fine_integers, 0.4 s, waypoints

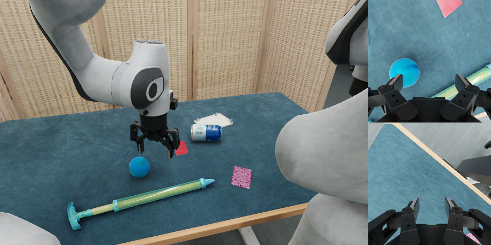R 242 -530 184, -1 0 -100, -62 78 0, 42. L 391 1 95, 1 2 -100, -51 -86 -2, 85. Camera -147 54 543, 82 -22 -53, -26 -97 0
24233,-52982,18362,10314,-29611,21,4193,39051,77,9511,-30063,8230,-20,8489

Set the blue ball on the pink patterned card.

24235,-52986,18368,10315,-29612,21,4210,40799,5836,9732,-30266,8604,-77,8500
